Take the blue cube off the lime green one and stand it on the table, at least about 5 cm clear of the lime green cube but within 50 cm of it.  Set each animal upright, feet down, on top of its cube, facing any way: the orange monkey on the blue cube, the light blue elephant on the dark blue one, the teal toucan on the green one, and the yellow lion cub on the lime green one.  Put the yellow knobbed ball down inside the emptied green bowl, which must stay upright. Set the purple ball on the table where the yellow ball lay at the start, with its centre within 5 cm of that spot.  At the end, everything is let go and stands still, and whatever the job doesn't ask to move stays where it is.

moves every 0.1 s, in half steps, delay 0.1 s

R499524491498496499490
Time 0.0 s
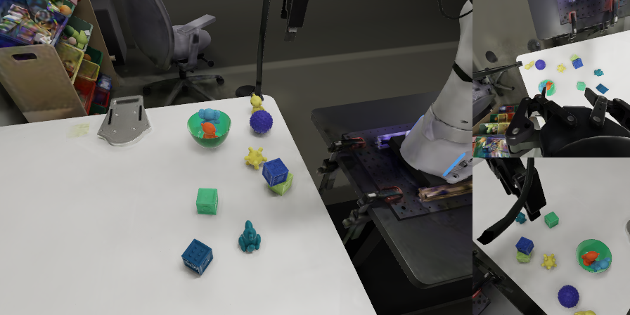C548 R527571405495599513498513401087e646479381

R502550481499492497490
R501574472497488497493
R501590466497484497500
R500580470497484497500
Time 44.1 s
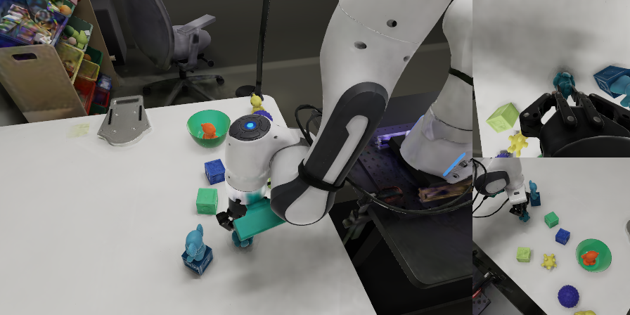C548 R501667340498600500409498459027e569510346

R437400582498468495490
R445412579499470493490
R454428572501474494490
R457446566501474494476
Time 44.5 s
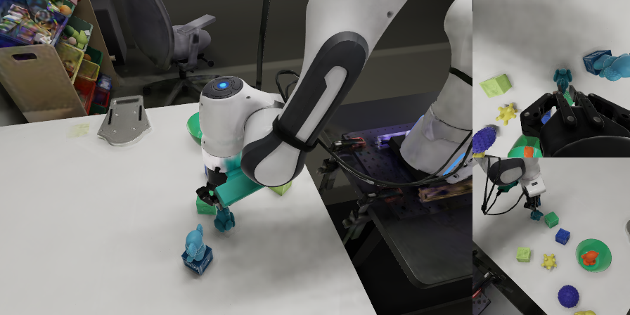C548 R489655351497600500416497446018e569506354

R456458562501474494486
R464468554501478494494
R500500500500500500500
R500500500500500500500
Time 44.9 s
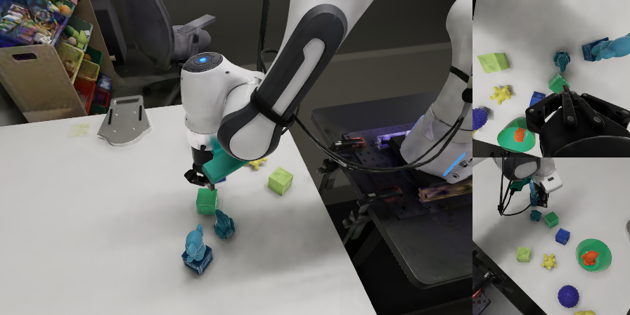C548 R482650358497600499422497438000e568505358

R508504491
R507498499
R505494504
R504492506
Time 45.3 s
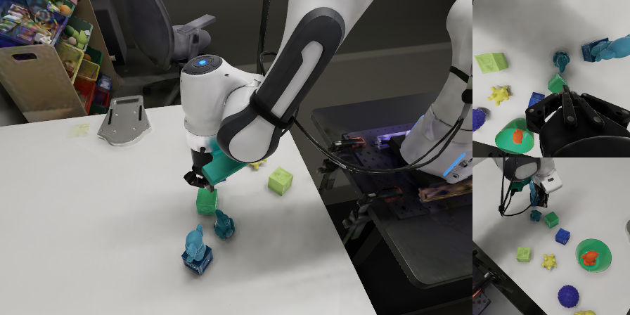C548 R482651357497600499422497438000e568506359

R504492506
R515502491491502492540
R524510473479502482540
R530520465472502475540
R527524468470500474540
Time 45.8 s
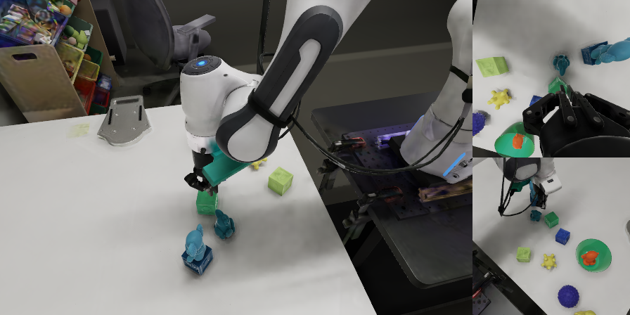C548 R484652355501600494421497439017e567506360

R518526473473498477534
R511520479480498485525
R508518482482498486515
R508516482484498487506
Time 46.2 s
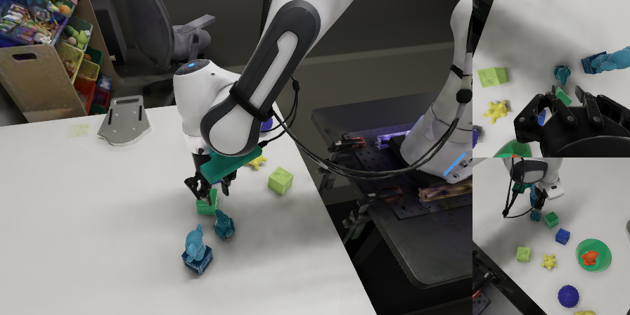C548 R487656353510598484421498439054e563509365

R508516482484498487500
R506516485483498488500
R506516485483500488500
R505516487483500488500
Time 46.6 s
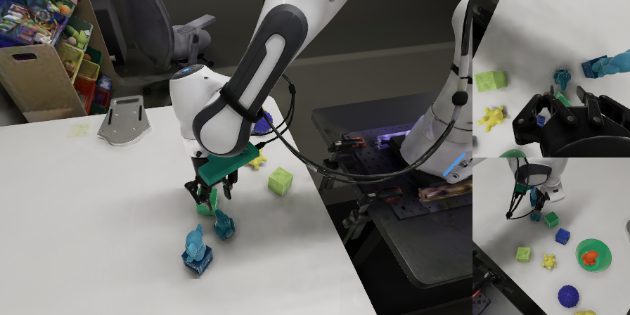C548 R488659351514597478421498439057e561511367

R505510489487498490500
R504506491491498492500
R502500490492498494500
R504496491493498495500
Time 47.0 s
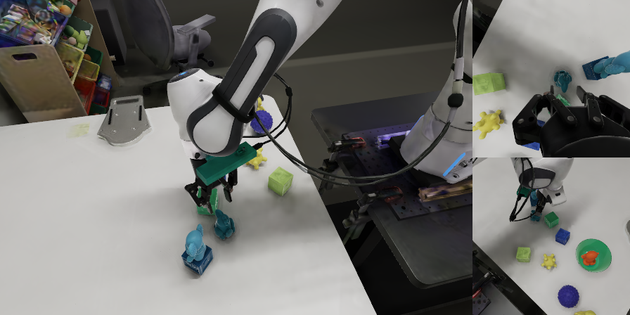C548 R488661351517595475420498439056e559514369

R504494491493498495500
R505494493493500495500
R502496494494500498500
hold
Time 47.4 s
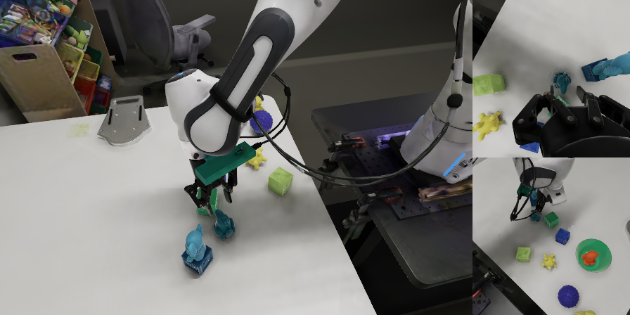C548 R488661349519594473421498439056e559514369

hold
hold
hold
hold
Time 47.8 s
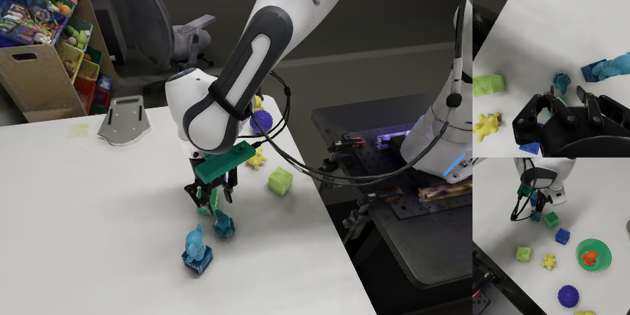C548 R488660349519594471421498439056e559514369

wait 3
R502512496
R503524493
R505538489
R505546487
R500544489
R499540491
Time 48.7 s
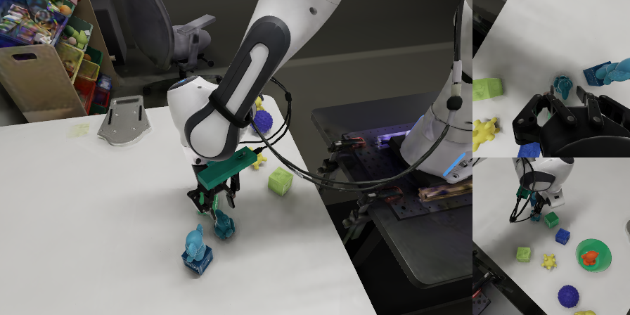C548 R490664348521593471421498439056e558516369

R496532494
R493526495
R493524495
R495522496
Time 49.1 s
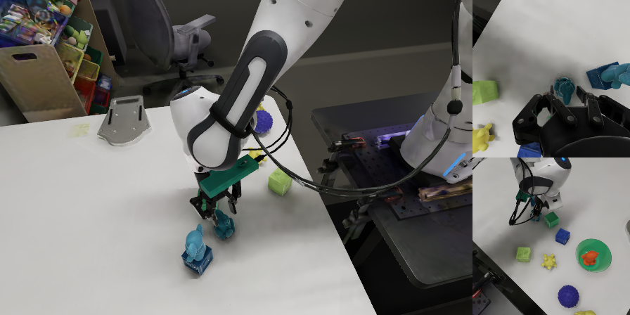C548 R491669346521593471421499439056e556520368

R495522496
R494516498
R494512499
R493508501
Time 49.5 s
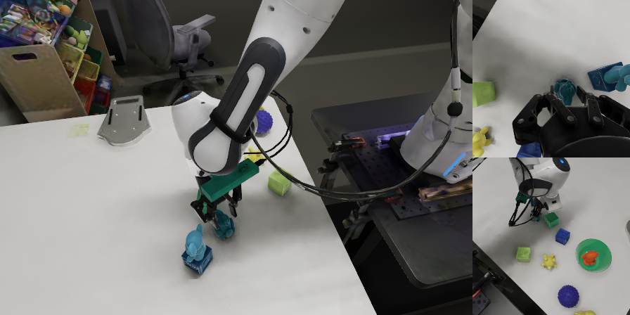C548 R491672345521593471421499439056e555521368

R493504501
R493502501503502503460
R493502501503502503460
R495500502503500503460
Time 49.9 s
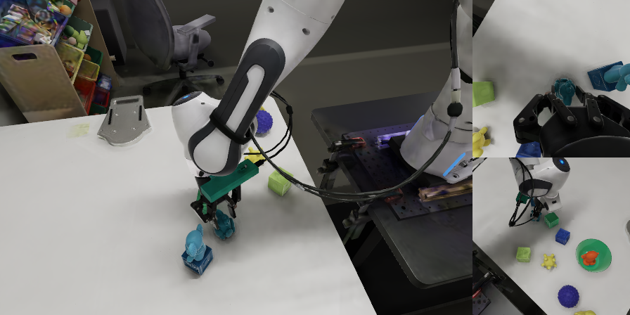C548 R491672345520593471421498439048e555521368

R497500501504500502460
R500500500502500501467
R502500501502500501473
R502500501502500501473
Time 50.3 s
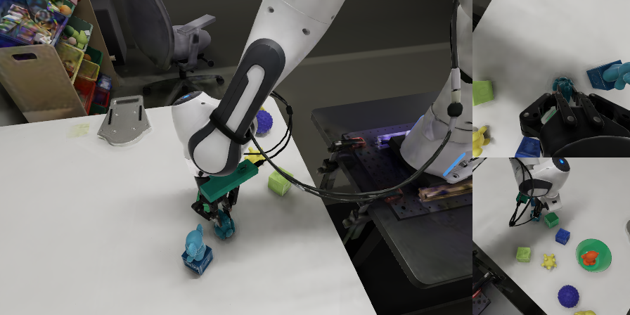C548 R490672346520594471420498439026e555521368

R502500501502500501473
R502484501
R502468501
R504440502
R505414504
R507386514503498497490
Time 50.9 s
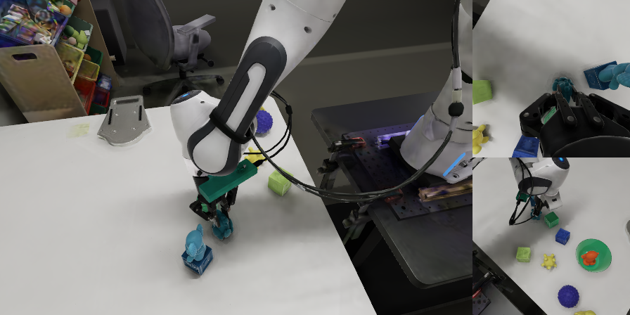C548 R488669345518594471421496439026e556520368

R512366523503494493490
R505380545506488492490
R496400566507484490490
R496434566507484490490
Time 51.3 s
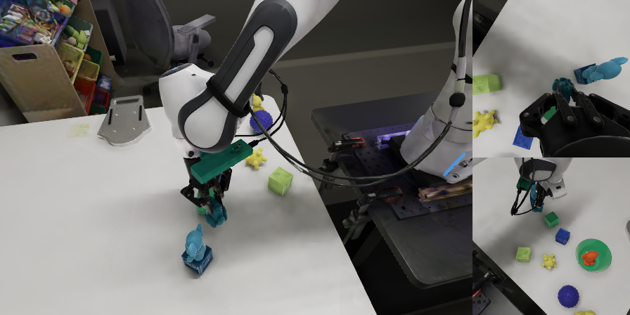C548 R485654346518594472423496436026e560512368

R487470573507482490490
R480494572507480490490
R481506564505482489490
R479520559504484491490
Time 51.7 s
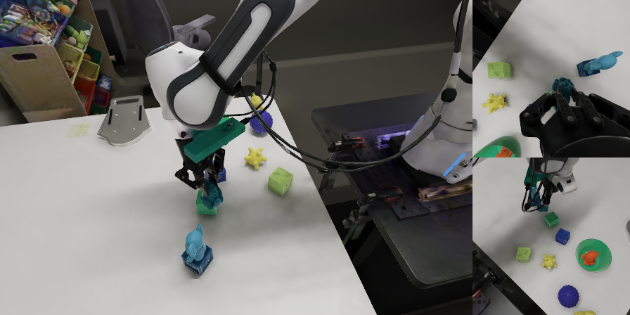C548 R483648354521594475427498432026e561510370

R481526550504486491490
R485526546504486491490
R487522540504488491490
R492520534503490493490
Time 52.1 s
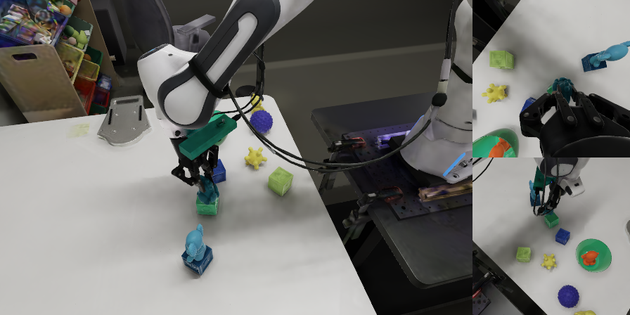C548 R479651359524594477431500428026e558515371

R497516527503492493490
R501516524503494493490
R503514523503494493490
R503514523502494494490
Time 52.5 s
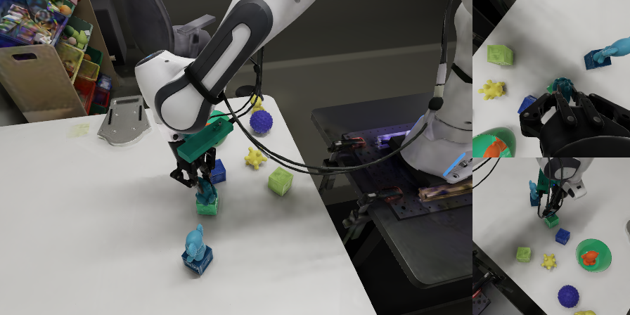C548 R478655361525594478433501426026e556519372

R503512523502494494490
R503506523502494494490
R501502522502496494490
R501498522502496494490
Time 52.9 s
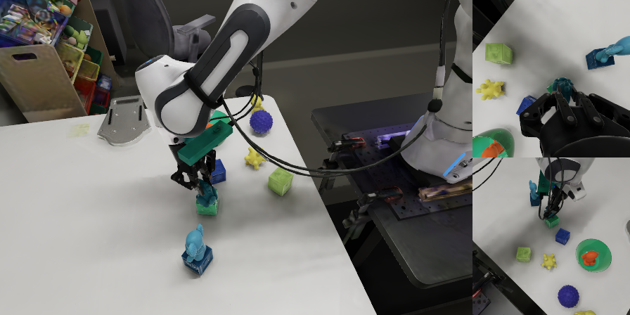C548 R478657361526594478433501426026e555521371

R504496521502496494490
R504496521502496494490
R506496522502496494490
R506496518501496494490
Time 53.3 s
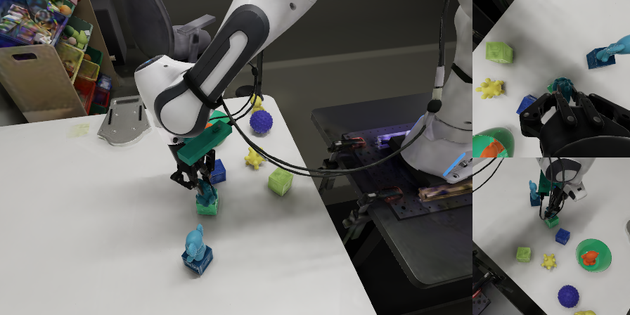C548 R478657362526594479434502425026e554521372

R504498510
hold
hold
R501502494
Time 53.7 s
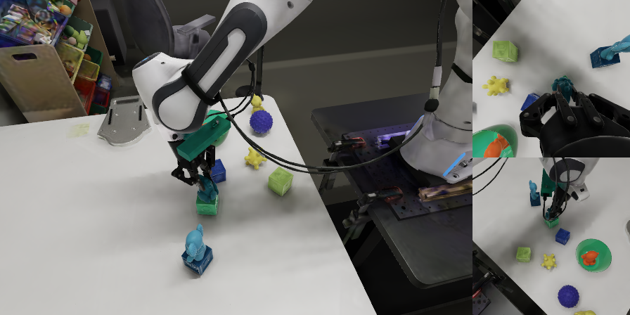C548 R478657365529594480435504424026e554522373

R501500494
hold
hold
hold
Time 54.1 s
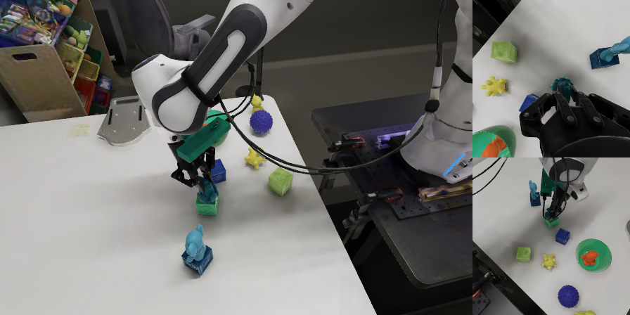C548 R478657364529593480435504424026e554522373

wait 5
R500500500502500501530
R500500500502500501530
R500500500502500501530
R500500500500502500521
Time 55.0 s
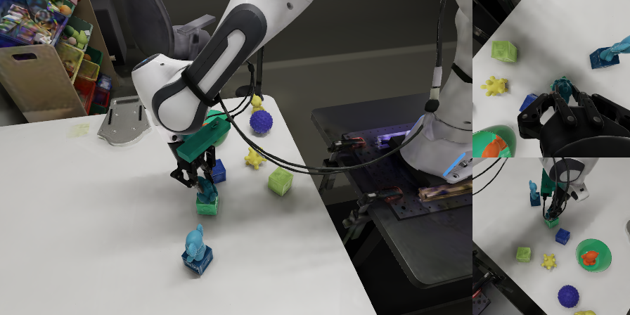C548 R478657364529593480435504424040e554522373

R500500500500502500512
hold
hold
hold
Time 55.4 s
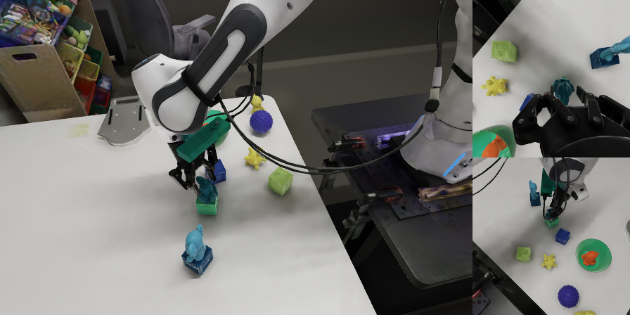C548 R478657364529593480435504424056e554522373

R495474511502502505509
R491448520503500508509
R489426556504500515506
R493414588506500518500
R502430607506498518500
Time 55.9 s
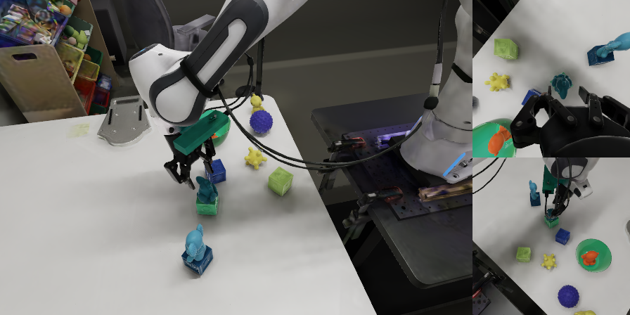C548 R476653366527594480435503424066e555520373

R511452611506498518500
R515474607506498516500
R517488577505496513500
R516498574505496513500
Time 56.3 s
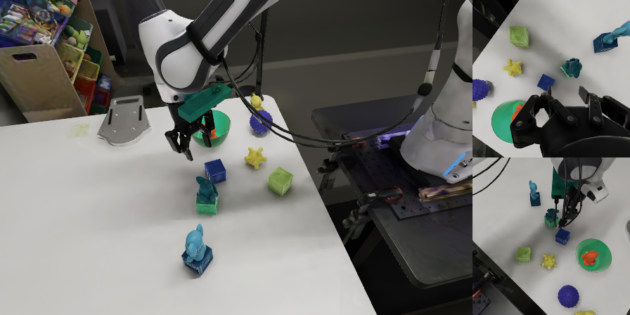C548 R474644384518597483434499425066e559512379

R513500577505494513500
R512502590505496513500
R513500577504496510500
R512504579505496513500
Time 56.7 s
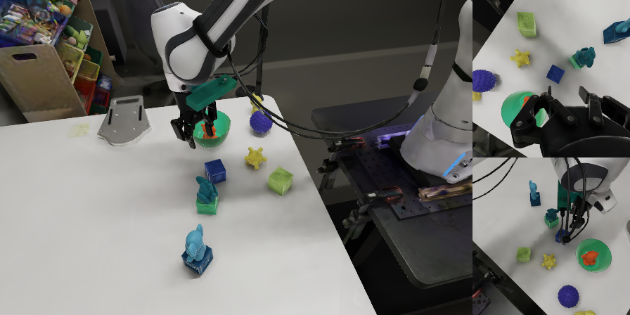C548 R474644396513598485434497425066e561511382

R510508583504496515500
R511512587506496516500
R513508573503496512500
R510514574503496512500
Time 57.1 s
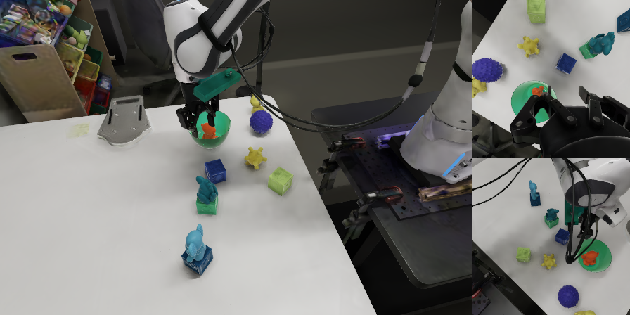C548 R475646408508599487435495424066e561511386

R506518577505496513500
R504526582504496515500
R504526571503498512500
R505534561503498512500
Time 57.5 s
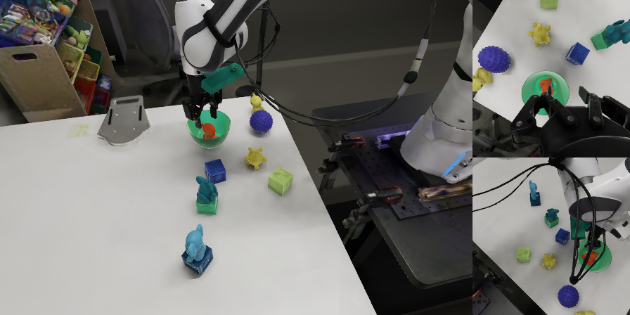C548 R475647418503599489436494424066e561511390

R501536548502498512500
R498536536502498512500
R496534529500498511500
R495530522500498511500
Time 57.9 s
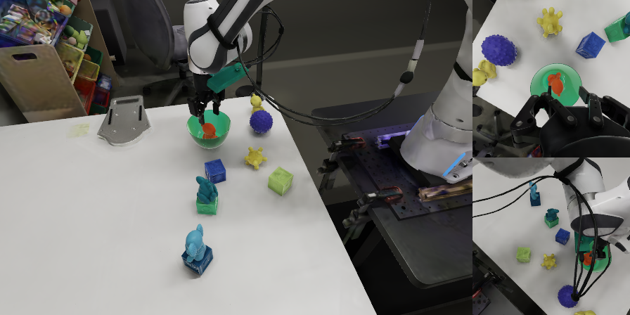C548 R477652428500600492437494423066e560514393

R494524519500498511500
R493520517499500508500
R494518515499500508500
R494518515499500508500
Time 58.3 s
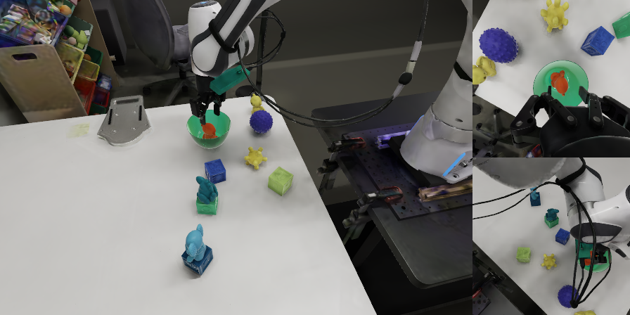C548 R477655431498600493437493423066e560515395

R491518516499500508500
R493516512499500508500
R492512509499500508500
R490510504499498506500
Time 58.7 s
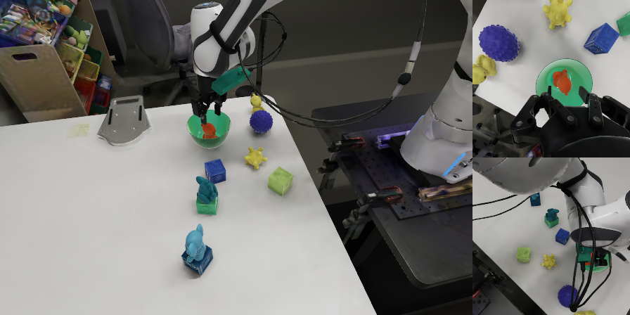C548 R477656433497600493437492423066e560516396

R490508502499498506500
R491508501499498506500
R490508502499500506500
R493506501
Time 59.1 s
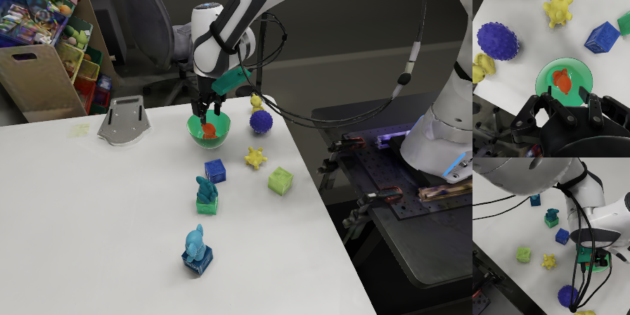C548 R477657433495600493437492422066e559516396

R497506501
hold
hold
hold
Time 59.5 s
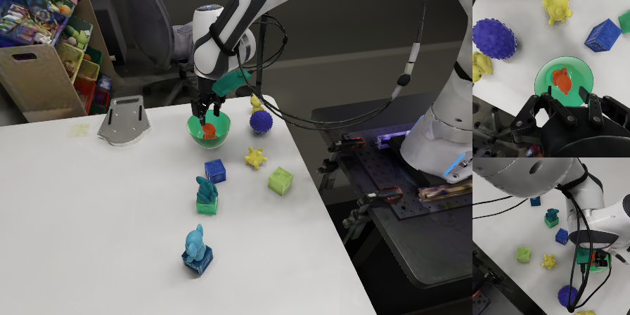C548 R476658434494600493437490423066e559517397

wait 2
R499510497
R497522497498498499500
R495538496
R494548498
R492546499
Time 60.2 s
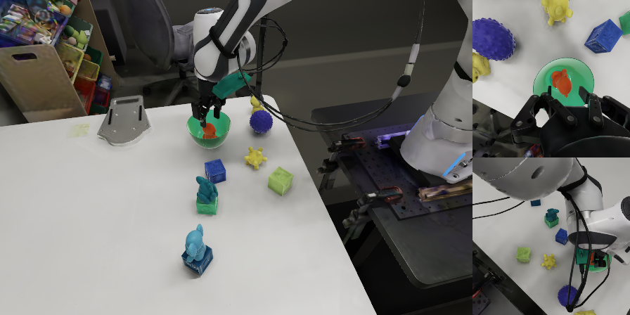C548 R476659433494599492438490422066e559518397

R491542501
R488534502
R488528502
R490524502
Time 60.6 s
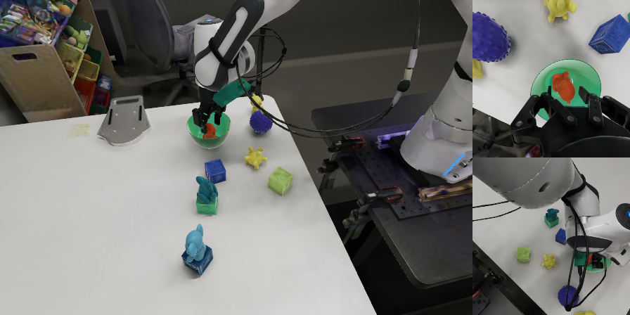C548 R476666432494599492438490422066e556522398

R490522502
R493520501
R493516501
R493510501
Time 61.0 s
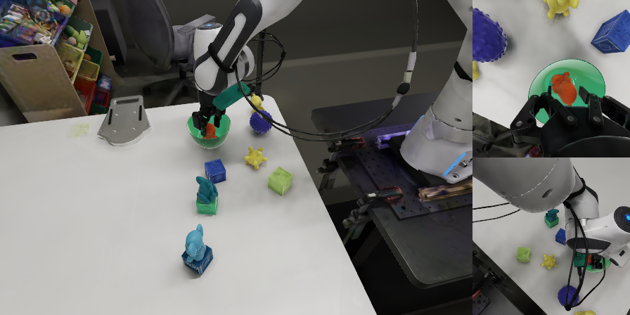C548 R476669432494599492438490422066e555525398

R492506503
R492502503
R495500502502498501460
R497500501500498500460
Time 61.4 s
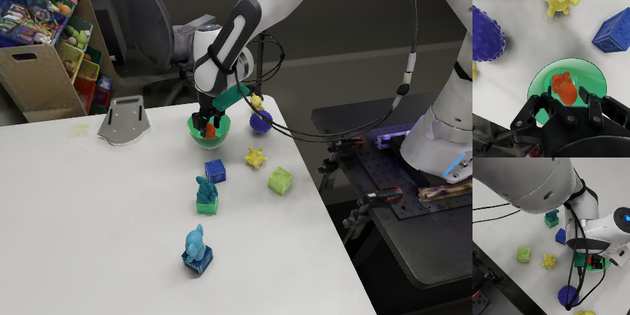C548 R475670432494599492438490422064e555525398

R499500502500498500460
R499498502500500500460
R500498500500500500460
R502500501500500500462
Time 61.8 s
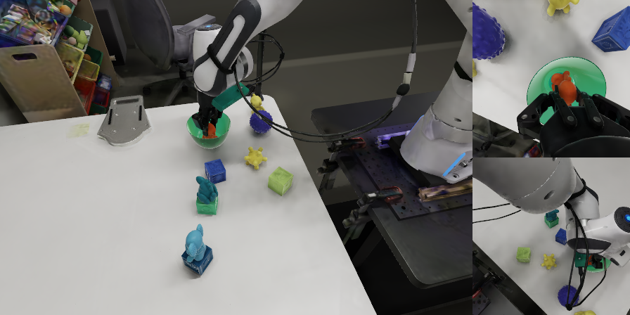C548 R475670432494599492439490422037e555526398

R503500499500500500462
R503500499500500500462
R502482501
R502464501
R504434500
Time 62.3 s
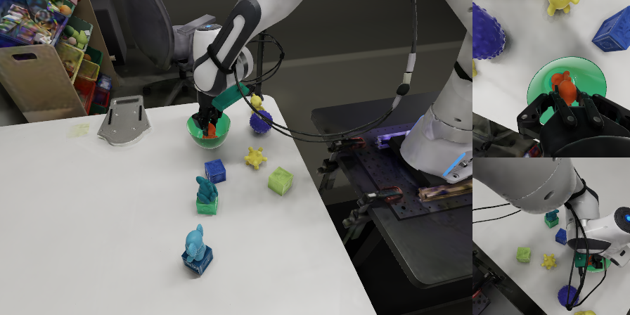C548 R475670433494599492439490422037e555525398

R507408499501498498490
R515380489503494497490
R529360478505490493490
R541360444508486492490
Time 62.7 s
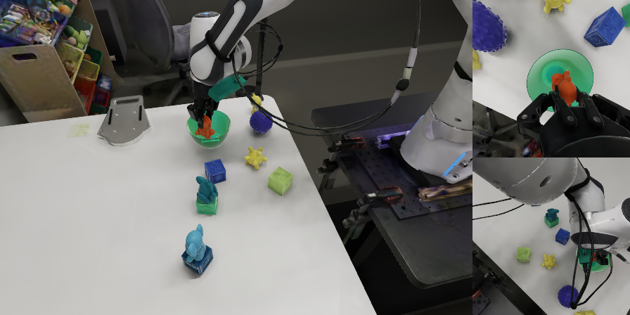C548 R471662433491599492439488422037e557521398

R552366413510484491490
R558406394510486491490
R562442390508490491490
R563472398508492491490
